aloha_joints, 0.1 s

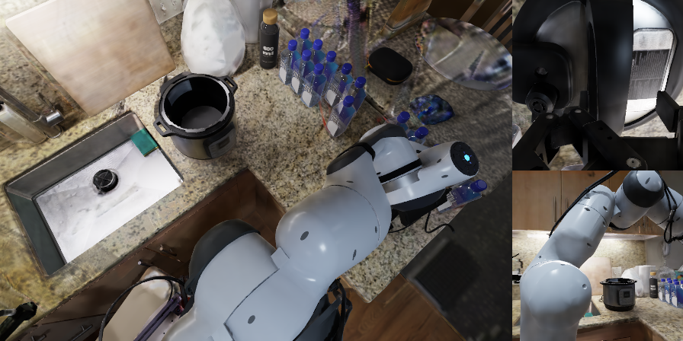R joints -5 32 -20 -95 28 123 -91, 649 -221 253, 11 17 -98, -80 60 2, 65. Camera 235 -37 1068, 35 18 -92, 45 -89 0
[-0.090, 0.565, -0.355, -1.658, 0.489, 2.148, -1.592, 0.77]

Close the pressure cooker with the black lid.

[-0.100, 0.599, -0.346, -1.633, 0.502, 2.171, -1.608, 0.77]
